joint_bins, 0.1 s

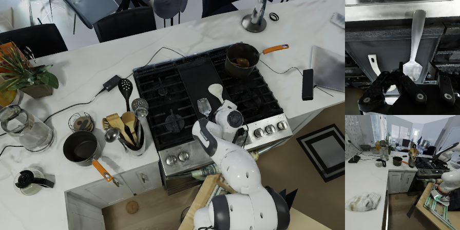R joints -54 -16 -3 -154 25 164 -36, 276 -431 85, 35 -34 -87, 69 72 0, 55. Camera 138 176 1236, 25 -39 -89, -85 -53 0

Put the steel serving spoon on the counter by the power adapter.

129 129 127 128 129 130 127 164
